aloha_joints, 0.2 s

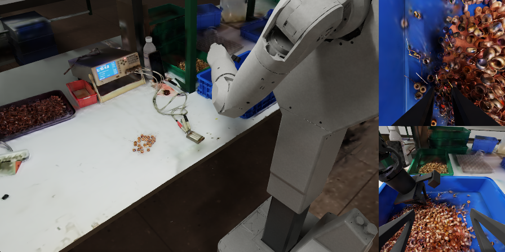R joints 31 -5 -3 125 -3 -27 0, 447 -260 175, 92 -2 -39, -1 -100 4, 89. L joints 29 -2 -45 -63 -38 34 64, 563 -197 37, 3 -42 -91, -100 -1 -2, 26. Camera -349 883 858, 58 -53 -62, -67 -74 0
[0.504, -0.032, -0.788, -1.107, -0.659, 0.595, 1.125, 0.29, 0.535, -0.080, -0.060, 2.176, -0.056, -0.475, -0.003, 0.99]

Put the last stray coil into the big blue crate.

[0.507, -0.029, -0.788, -1.103, -0.658, 0.597, 1.135, 0.32, 0.539, -0.081, -0.063, 2.171, -0.058, -0.466, -0.001, 0.99]
